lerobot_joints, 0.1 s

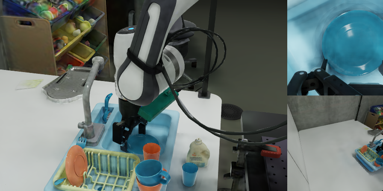R joints -14 43 -4 -124 7 166 2, 504 -168 46, 0 0 -100, 40 92 0, 85. Camera 322 537 640, 18 -84 -51, -98 -21 0
{"j1.pos": -14.0, "j2.pos": 42.7, "j3.pos": -3.5, "j4.pos": -123.9, "j5.pos": 6.6, "j6.pos": 165.9, "j7.pos": 1.6, "grip.pos": 97}

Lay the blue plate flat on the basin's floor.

{"j1.pos": -14.3, "j2.pos": 43.1, "j3.pos": -3.1, "j4.pos": -123.7, "j5.pos": 6.8, "j6.pos": 166.5, "j7.pos": 1.4, "grip.pos": 83}
